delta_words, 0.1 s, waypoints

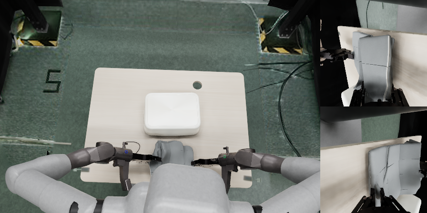R 165 1258 180, -76 65 3, -65 -76 2, 9. L -14 1237 193, 81 58 -3, -58 81 2, 45. Camera 1286, 0 94 35, 100 0 0

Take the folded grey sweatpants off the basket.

R right 0 tipaway 0 open 23 L left 1 open 14
